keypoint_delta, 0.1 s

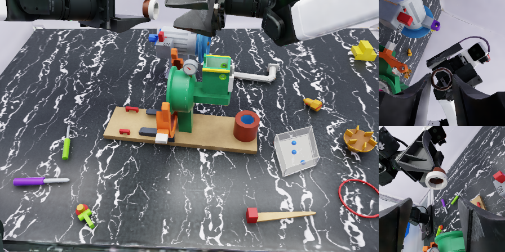R -26 250 519, -97 -2 24, 12 82 55, 70. L -99 251 531, 68 37 63, 11 -90 42, 31. Camera 483, -1 74 67, 100 2 0

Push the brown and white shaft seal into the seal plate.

R489499503499504502498497497 L500500500497528487503472513
